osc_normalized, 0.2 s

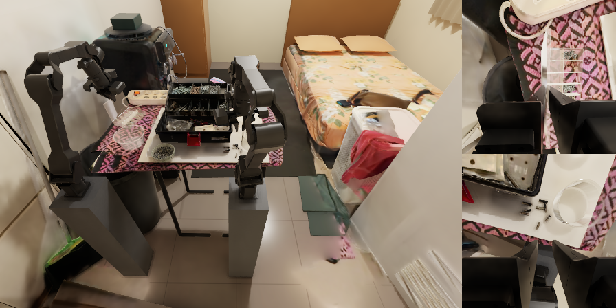R 171 -279 133, 9 3 -100, 26 -97 0, 19. L 432 308 97, 18 -12 -98, -27 -96 7, 1. Camera -462 -249 628, 71 0 -70, 1 -100 0

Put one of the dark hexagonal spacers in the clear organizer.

[0.000, 0.000, 0.000, 0.000, 0.000, 0.000, 0.53, 0.017, 0.027, -0.006, -0.058, 0.020, 0.020, 1.00]
